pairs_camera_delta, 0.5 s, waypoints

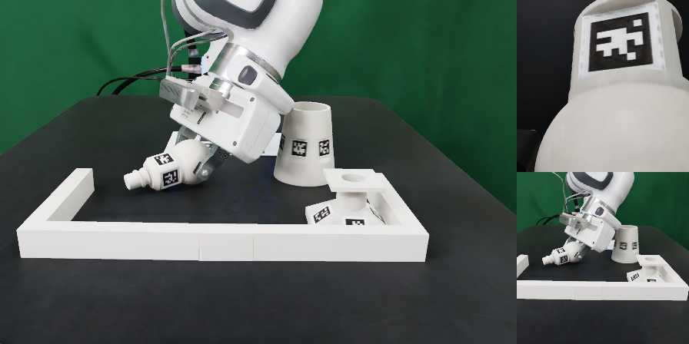R -89 -15 659, -54 84 -3, -52 -31 79, 60. Camera 249, 3 -94 -35

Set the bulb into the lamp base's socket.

position x=+33 y=-39 z=-38 rotation rx=+7.7 ry=+2.7 rz=-11.2 grip=-41
